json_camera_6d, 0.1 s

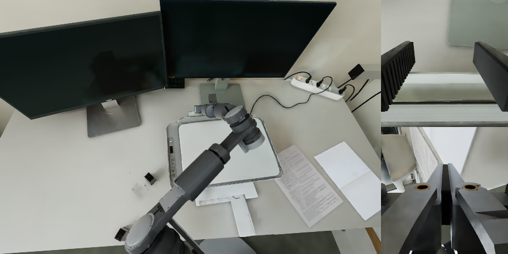R 825 357 672, -84 -20 50, 21 74 64, 0. L 70 -85 753, -12 -17 98, 99 -9 11, 56. Camera 770, 6 -48 -87
{"right": {"position": [0.825, 0.357, 0.672], "rotation": [0.496, -0.642, 0.584, 0.208, 0.741, 0.639], "gripper": 0.000}, "left": {"position": [0.070, -0.085, 0.753], "rotation": [-0.070, -0.982, -0.174, 0.990, -0.090, 0.107], "gripper": 0.056}}

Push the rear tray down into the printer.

{"right": {"position": [0.825, 0.357, 0.672], "rotation": [0.496, -0.642, 0.584, 0.208, 0.741, 0.639], "gripper": 0.000}, "left": {"position": [0.070, -0.083, 0.755], "rotation": [-0.077, -0.983, -0.168, 0.990, -0.095, 0.105], "gripper": 0.059}}
